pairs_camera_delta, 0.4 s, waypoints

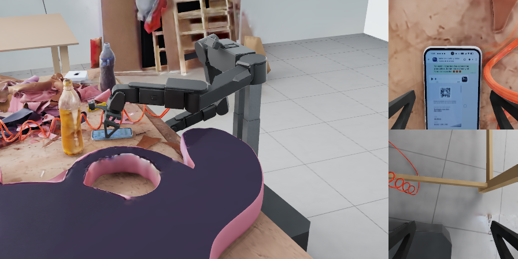R -216 129 2638, -52 84 18, -52 -47 72, 99. L -359 1 2005, -34 87 36, -17 -43 89, 99. Base. Camera 892, 0 -90 -43

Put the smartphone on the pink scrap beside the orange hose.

R: position x=+0 y=+0 z=+0 rotation rx=-0.1 ry=+0.0 rz=+0.0 | L: position x=+2 y=+12 z=+6 rotation rx=+0.0 ry=+0.1 rz=-0.8 grip=-31 | base forward=+0 left=+0 turn_left=+0.0
